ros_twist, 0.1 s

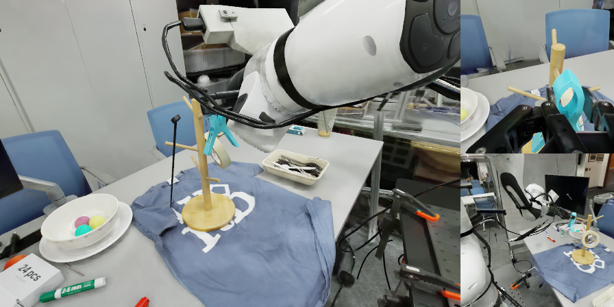R 588 125 354, 81 -46 -37, -49 -87 1, 33. Camera 344 491 470, 46 -77 -45, -87 -50 -4

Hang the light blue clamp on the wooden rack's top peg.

twist: {linear: {x: 0.024, y: -0.012, z: -0.011}, angular: {x: 0.00, y: 0.00, z: 0.00}}
gripper: {position: 0.000}
